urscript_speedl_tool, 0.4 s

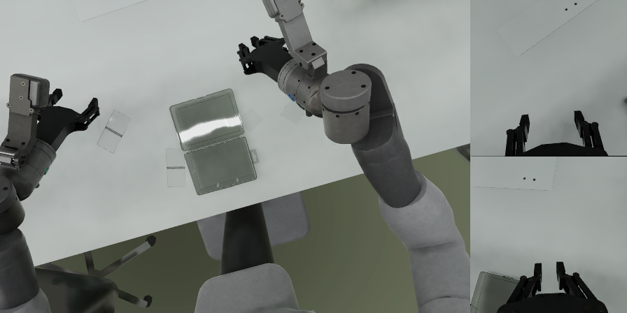R 22 587 93, -46 78 42, 85 24 48, 20. L -321 601 -6, 8 82 57, 96 9 -26, 63. Camera 762, -1 98 -20, 100 1 0

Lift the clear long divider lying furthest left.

speedl(in_tool([-0.056, -0.083, -0.064, 0.14, -0.30, 0.09]), a=5) # right
rq_move(187) # right
speedl(in_tool([-0.102, 0.045, 0.013, -0.20, -0.61, 0.25]), a=5) # left
rq_move(37) # left
